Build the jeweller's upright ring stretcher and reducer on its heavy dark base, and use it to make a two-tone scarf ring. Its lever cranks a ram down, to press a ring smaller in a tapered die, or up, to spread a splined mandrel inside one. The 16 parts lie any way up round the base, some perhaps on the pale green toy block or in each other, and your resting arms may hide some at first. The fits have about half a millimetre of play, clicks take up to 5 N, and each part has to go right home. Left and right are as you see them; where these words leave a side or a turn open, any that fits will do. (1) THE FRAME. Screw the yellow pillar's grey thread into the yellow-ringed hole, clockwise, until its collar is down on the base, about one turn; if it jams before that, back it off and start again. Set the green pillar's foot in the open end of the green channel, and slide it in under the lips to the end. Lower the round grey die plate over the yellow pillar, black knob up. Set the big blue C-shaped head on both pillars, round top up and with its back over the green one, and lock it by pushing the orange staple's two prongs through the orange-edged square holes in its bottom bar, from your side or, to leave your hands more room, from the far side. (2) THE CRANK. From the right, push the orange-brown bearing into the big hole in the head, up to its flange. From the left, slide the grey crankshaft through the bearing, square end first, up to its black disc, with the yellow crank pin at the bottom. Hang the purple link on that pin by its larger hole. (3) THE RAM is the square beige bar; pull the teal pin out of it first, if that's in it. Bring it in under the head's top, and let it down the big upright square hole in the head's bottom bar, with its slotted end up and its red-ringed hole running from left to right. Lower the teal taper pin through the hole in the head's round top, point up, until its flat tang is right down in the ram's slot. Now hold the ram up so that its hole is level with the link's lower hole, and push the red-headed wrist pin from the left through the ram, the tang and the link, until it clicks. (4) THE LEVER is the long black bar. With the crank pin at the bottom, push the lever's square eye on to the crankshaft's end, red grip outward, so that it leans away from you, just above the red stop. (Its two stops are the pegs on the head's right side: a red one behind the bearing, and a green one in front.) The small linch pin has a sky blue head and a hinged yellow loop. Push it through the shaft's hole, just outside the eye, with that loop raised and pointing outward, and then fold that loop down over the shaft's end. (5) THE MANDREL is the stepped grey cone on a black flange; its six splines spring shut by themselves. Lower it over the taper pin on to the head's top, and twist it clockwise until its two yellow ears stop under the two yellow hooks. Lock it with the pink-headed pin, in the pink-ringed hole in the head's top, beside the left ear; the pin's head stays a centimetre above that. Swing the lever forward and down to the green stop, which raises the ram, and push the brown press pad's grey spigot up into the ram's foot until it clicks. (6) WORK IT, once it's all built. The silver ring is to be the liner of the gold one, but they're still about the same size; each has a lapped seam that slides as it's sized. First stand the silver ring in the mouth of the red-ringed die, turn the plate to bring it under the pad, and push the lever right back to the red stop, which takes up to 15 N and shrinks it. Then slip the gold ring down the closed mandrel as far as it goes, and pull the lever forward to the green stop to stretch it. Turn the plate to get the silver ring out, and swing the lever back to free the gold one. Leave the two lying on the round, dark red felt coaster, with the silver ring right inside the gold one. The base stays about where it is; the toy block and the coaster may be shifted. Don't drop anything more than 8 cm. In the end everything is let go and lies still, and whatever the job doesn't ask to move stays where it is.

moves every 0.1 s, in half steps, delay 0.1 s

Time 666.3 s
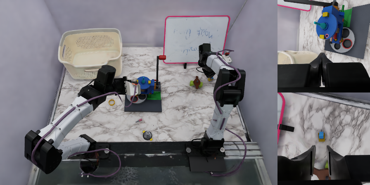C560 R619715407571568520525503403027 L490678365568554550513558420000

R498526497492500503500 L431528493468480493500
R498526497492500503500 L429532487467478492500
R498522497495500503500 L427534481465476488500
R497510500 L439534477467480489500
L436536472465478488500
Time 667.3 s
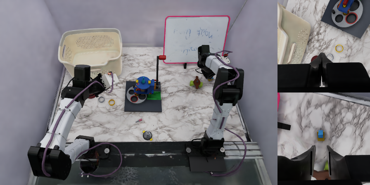C560 R619719407570569518526500403027 L460684365552563558548535420000

R500494500 L437534447461466474500
R500496500 L468528452468480476500
R500494500 L479524454470482475500
R500494500 L485524454473484475500
R500496500 L482522454474482474500
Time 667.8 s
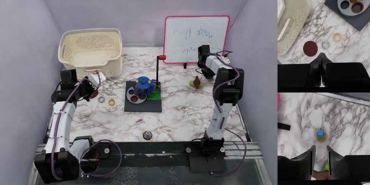C560 R619719407570569518526500403027 L448687360545566560567521428000

R500496500 L491518460478486476500
R500496500 L499516464479490478500
R500496500 L504514468482492478500
R500496500 L502514469482490478500
R500496500 L502514469482490478500
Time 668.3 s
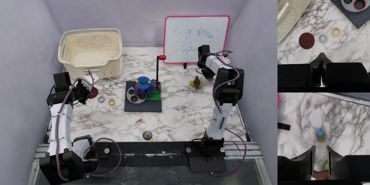C560 R619719407570569518526500403027 L443689357542567561575512435000

R500496500 L503512470483492480500
R500496500 L503512470483492480500
R500496500 L506512471485494479500
R500496500 L511510475486496481500
R500496500 L516508478488500484500
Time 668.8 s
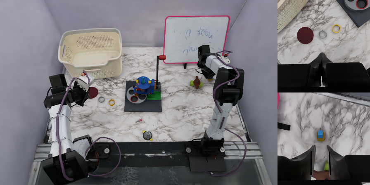C560 R619719407570569518526500403027 L440689354540567562580507440000

L519508482490502485500
L518506484491502484500
L518508484491502484500
L518508484490502485500
L515508487491502487500
